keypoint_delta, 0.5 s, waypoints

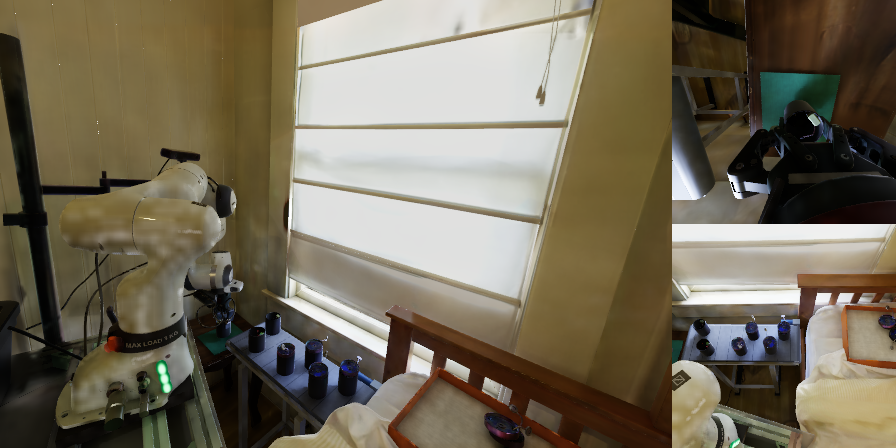R -458 754 1106, 2 100 0, -79 2 61, 62. Camera 556, 2 22 97, 100 -7 0

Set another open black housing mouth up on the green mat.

R503512505512501483478499516
